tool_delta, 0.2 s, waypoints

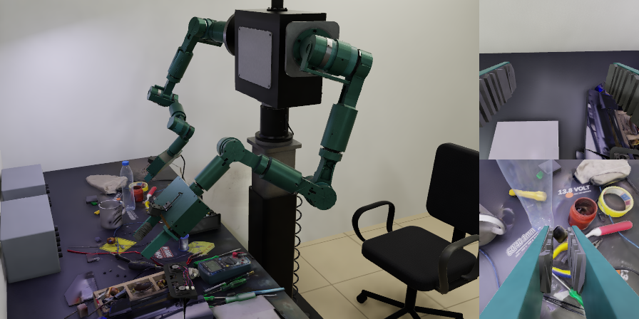R -378 756 1852, -62 74 25, 34 -4 94, 13. L -220 558 968, -70 65 -31, -40 1 92, 80. Base. Camera 900, 0 34 94, 100 0 0

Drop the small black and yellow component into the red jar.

R515520550506514501487 L500500500500500500500 B500500500
